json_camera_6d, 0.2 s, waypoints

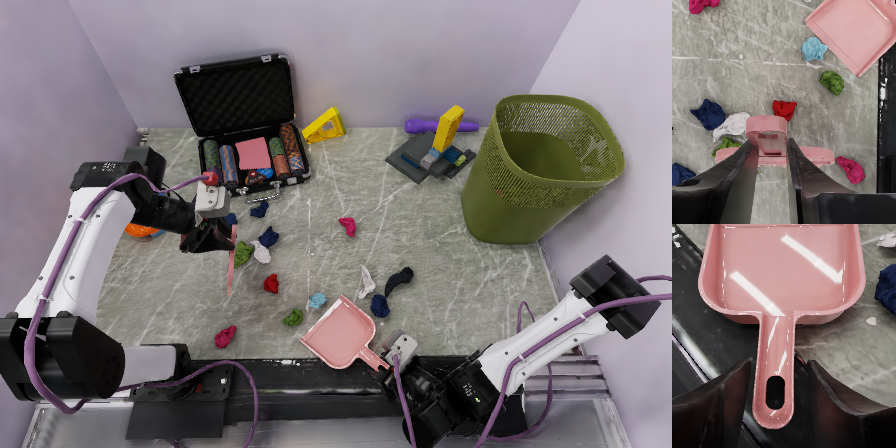R 88 292 774, -68 -27 68, 66 -63 41, 45. L -202 29 713, 81 24 54, 9 85 -52, 22. Camera 858, 2 -52 -86
{"right": {"position": [0.088, 0.292, 0.774], "rotation": [-0.318, -0.728, -0.607, 0.657, -0.631, 0.412], "gripper": 0.045}, "left": {"position": [-0.202, 0.029, 0.713], "rotation": [0.582, -0.463, -0.668, 0.087, 0.853, -0.515], "gripper": 0.022}}

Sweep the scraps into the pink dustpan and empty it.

{"right": {"position": [0.088, 0.292, 0.773], "rotation": [-0.316, -0.729, -0.607, 0.657, -0.630, 0.414], "gripper": 0.000}, "left": {"position": [-0.199, 0.033, 0.715], "rotation": [0.590, -0.453, -0.669, 0.071, 0.854, -0.516], "gripper": 0.000}}
